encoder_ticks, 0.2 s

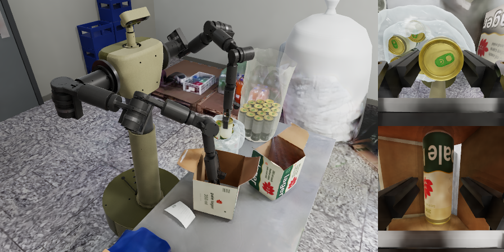R joints -9 103 132 27 -72 55 26, 596 -170 69, 30 -16 -94, 29 -93 25, 62. L joints -38 102 62 -50 15 -79 133, 480 116 259, 0 0 -100, 31 -95 -1, 55. Camera 935 -886 982, -46 68 -56, 83 56 0
1940,3218,3544,2356,1230,2672,2349,62,1620,3207,2759,1485,2222,1145,3563,55

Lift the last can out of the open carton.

1925,3219,3539,2351,1226,2660,2350,64,1637,3205,2744,1479,2250,1166,3544,41
